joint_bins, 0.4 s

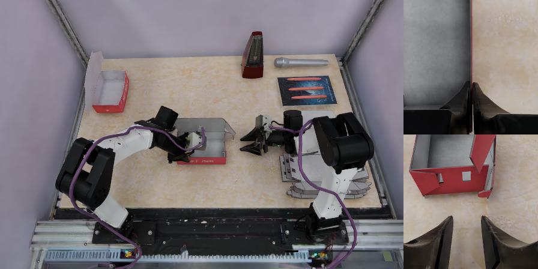R joints 9 110 36 37 -71 -38, 311 -100 40, 10 98 -19, 99 -10 1, 34. L joints -26 92 50 -29 36 58, 247 102 51, -2 -64 -77, -100 1 2, 2. Camera -165 19 969, 49 3 -87, 0 -100 -4

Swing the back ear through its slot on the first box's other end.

135 128 131 131 132 137 98 128 128 128 128 128 128 0
